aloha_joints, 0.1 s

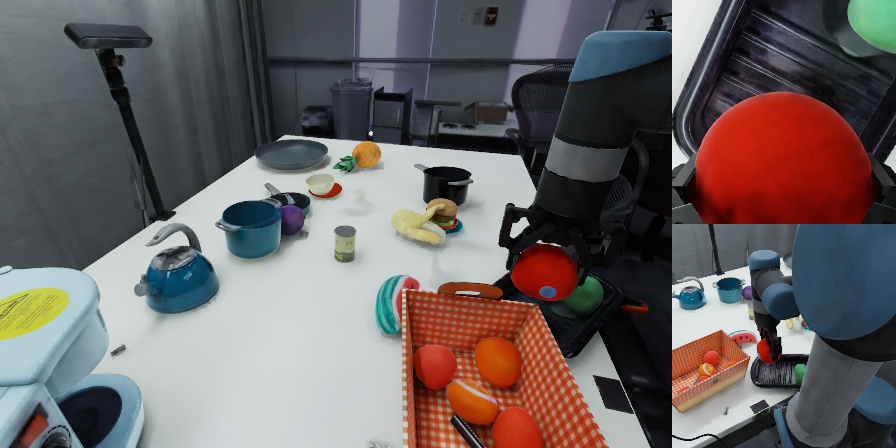R joints -192 -104 138 -123 -90 84, 343 62 110, -1 0 -100, -99 12 1, 69. Camera 503 538 425, 26 -82 -50, -95 -30 0
[-3.356, -1.814, 2.403, -2.152, -1.570, 1.474, 0.81]

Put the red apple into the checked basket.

[-3.358, -1.818, 2.399, -2.148, -1.570, 1.473, 0.34]
